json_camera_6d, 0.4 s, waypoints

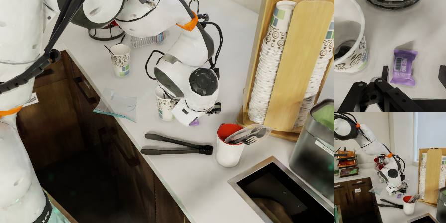R 101 5 1077, 5 22 97, 100 2 -5, 74. Camera 768, 0 -75 -66
{"arm": {"position": [0.101, 0.005, 1.077], "rotation": [0.030, -0.976, 0.218, 0.999, 0.019, -0.051], "gripper": 0.074}}

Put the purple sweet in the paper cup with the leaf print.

{"arm": {"position": [0.093, 0.008, 1.065], "rotation": [0.092, -0.972, 0.218, 0.993, 0.074, -0.091], "gripper": 0.074}}
